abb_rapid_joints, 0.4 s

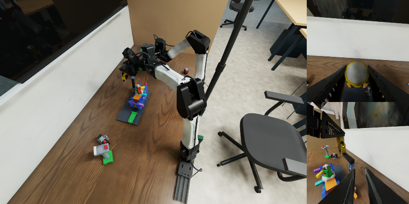R joints -13 101 53 49 -64 -5, 451 -199 250, 63 77 0, 77 -63 9, 23. L joints -42 107 93 -8 -40 -18, 472 -33 315, 96 -1 -27, 1 -100 6, 45. Camera 117 508 782, 19 -59 -79, -95 -31 0
T_ROB_R: MoveAbsJ [-13.4,101.4,53.2,49.2,-64.0,-4.7], vmax, fine, tool0;
T_ROB_R: g_MoveTo 23.0;
T_ROB_L: MoveAbsJ [-42.3,106.6,93.5,-8.0,-39.5,-18.0], vmax, fine, tool0;
T_ROB_L: g_MoveTo 45.2;

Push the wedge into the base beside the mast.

T_ROB_R: g_MoveTo 23.4;
T_ROB_L: MoveAbsJ [-43.1,107.4,93.8,-7.3,-42.0,-15.0], vmax, fine, tool0;
T_ROB_L: g_MoveTo 33.8;
